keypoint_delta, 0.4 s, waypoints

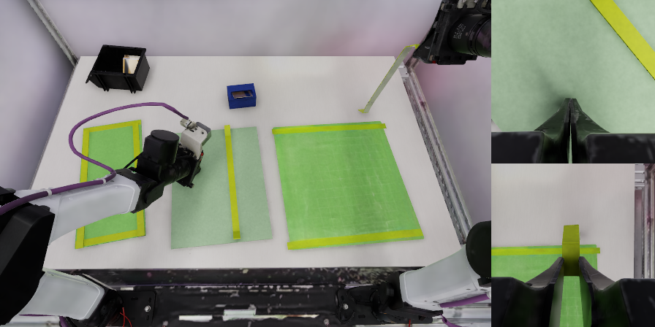R 360 395 457, -7 57 82, 100 3 6, 16. L -126 686 335, 41 67 62, 83 0 -55, 0. Camera 709, 1 89 45, 100 -1 0

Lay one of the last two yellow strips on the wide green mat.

R530485507510490506479487507 L498509494493514489493514489
